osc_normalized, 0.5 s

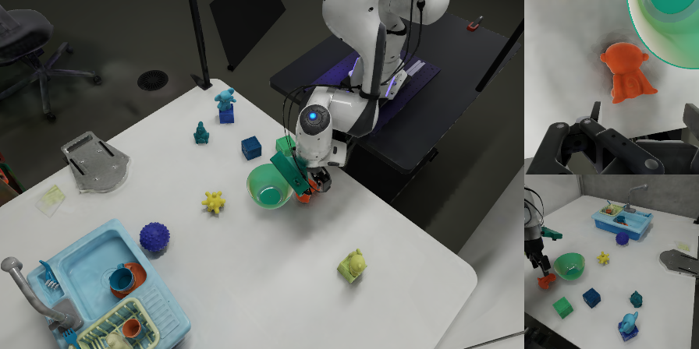R 415 81 95, -22 -6 -97, -19 -98 11, 88. Camera 948 384 989, -40 -39 -83, -70 71 0

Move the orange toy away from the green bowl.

[-0.050, -0.016, -0.258, -0.002, -0.022, 0.000, -1.00]
